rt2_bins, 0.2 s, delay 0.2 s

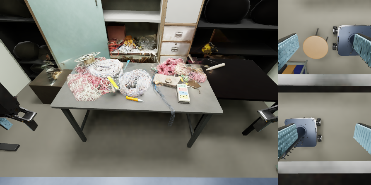R 329 -428 448, 1 3 -100, -2 -100 -3, 84. L 360 426 399, -2 1 -100, -3 -100 -1, 84. Base. Camera 107 -1 836, 71 0 -71, 0 -100 0

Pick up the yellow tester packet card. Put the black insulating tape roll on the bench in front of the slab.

0 128 128 128 128 128 128 0 128 128 128 128 128 128 0 135 130 128
